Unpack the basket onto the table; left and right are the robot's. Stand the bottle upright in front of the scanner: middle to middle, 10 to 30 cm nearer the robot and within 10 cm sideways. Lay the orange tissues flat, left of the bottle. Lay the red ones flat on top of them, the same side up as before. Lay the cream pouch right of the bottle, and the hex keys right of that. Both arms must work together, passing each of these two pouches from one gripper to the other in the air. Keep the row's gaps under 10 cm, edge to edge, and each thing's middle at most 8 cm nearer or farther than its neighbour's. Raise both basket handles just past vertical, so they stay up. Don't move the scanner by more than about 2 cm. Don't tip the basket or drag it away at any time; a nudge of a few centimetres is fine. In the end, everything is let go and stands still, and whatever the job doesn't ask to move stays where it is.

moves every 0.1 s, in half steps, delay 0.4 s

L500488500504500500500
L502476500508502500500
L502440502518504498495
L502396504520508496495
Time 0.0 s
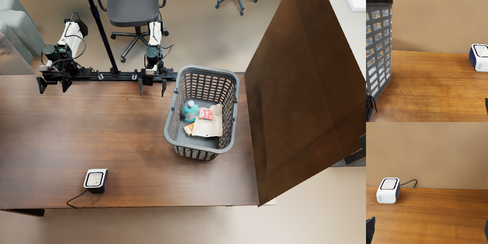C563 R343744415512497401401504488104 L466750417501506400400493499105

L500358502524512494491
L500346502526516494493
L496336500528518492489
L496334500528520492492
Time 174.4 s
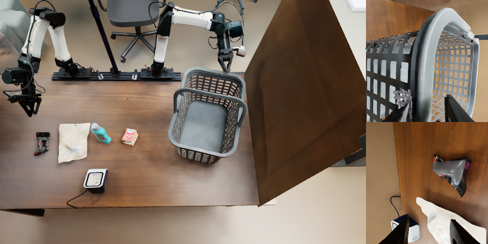C563 R318759392501561421501579561037 L560727436518550416494415448032

L494482494488502504500
L492476492484502504500
L492470492480504502500
L492466490478504502500
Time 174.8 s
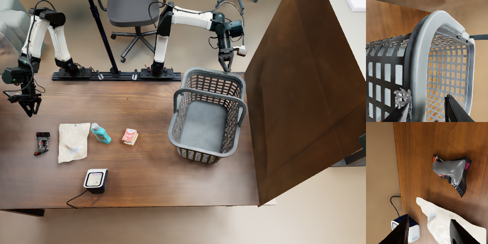C563 R318759392501561421501579561037 L560726435518548414492414450032

L490468490480504504500
L488472490482504504500
L488478492486504504500
L488484492490504504500
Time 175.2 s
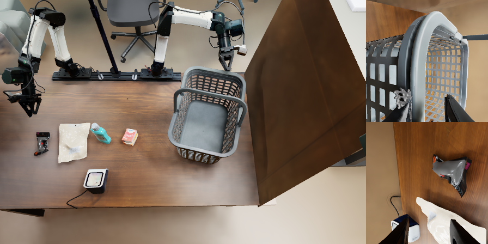C563 R318759392501561421501579561037 L560724435518543412492411455032

L488488492492504504500
L488490492494502504500
L490490494496502504500
L490492494496502504500
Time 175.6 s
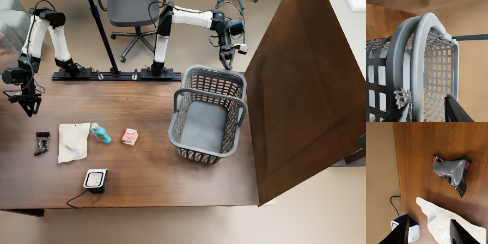C563 R318759392501561421501579561037 L561721435517538409491409460032

L490492494
L492494496
L492496496
L494496496
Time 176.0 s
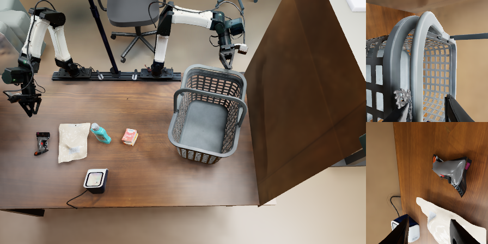C563 R318759392501561421501579561037 L560720435517537409492408461032

L496498498
L496498500
hold
L498502500
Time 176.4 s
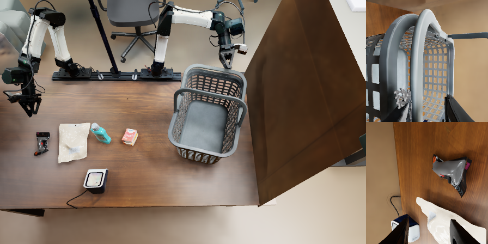C563 R318759392501561421501579561037 L560720434516536408493407463032

L498506500504500500500
L498514494508500500500
L498520490512500500500
L498522484514500500500
L500524484514500500500
